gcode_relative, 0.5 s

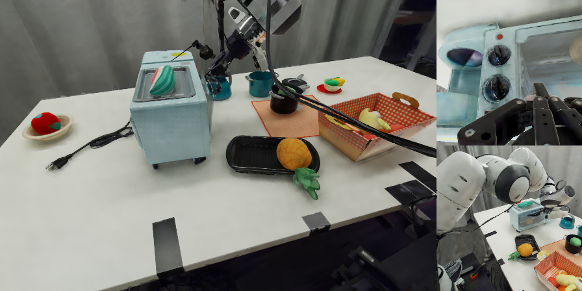R 798 163 168, 30 65 -70, -90 43 1, 0. Camera 147 393 434, 73 -28 -63, -39 -92 -4

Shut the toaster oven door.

G91 G1 X1.7 Y5.2 Z-0.1 A0.1 B-0.1 C-0.2 S0.2
